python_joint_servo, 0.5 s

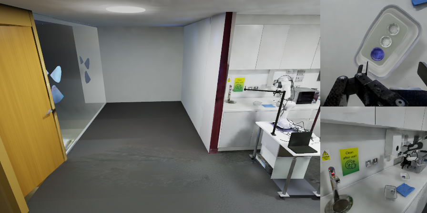R joints -13 23 -14 -89 8 111 -7, 613 -266 145, 0 1 -100, 37 93 1, 80. Camera -2469 1889 1141, 93 0 -36, 0 -100 0
arm.servo_j([-0.221, 0.403, -0.238, -1.552, 0.134, 1.933, -0.115])
arm.gripper.move(0.080)

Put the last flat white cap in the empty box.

arm.servo_j([-0.208, 0.424, -0.257, -1.507, 0.134, 1.913, -0.096])
arm.gripper.move(0.087)
